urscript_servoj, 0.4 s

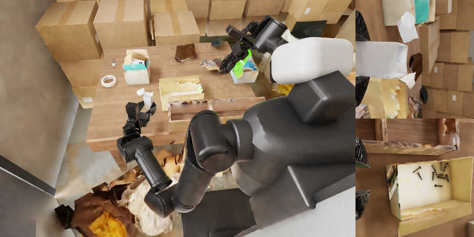R joints -74 -14 55 -70 4 51 82, 586 6 1038, 4 50 -87, 100 -8 0, 30. L joints 10 14 34 -100 14 14 -49, 488 416 932, 93 -33 -17, -33 -94 4, 45. Camera -224 331 1687, 61 -6 -79, -10 -99 0
servoj([-1.2932, -0.2428, 0.9559, -1.2166, 0.0737, 0.8871, 1.4316]) # right
rq_move(173) # right
servoj([0.1728, 0.2519, 0.5856, -1.7492, 0.2376, 0.2437, -0.8534]) # left
rq_move(130) # left

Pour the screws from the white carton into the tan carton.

rq_move(171) # right
servoj([0.1165, 0.0675, 0.4150, -1.9896, 0.3436, 0.4141, -0.4954]) # left
rq_move(149) # left
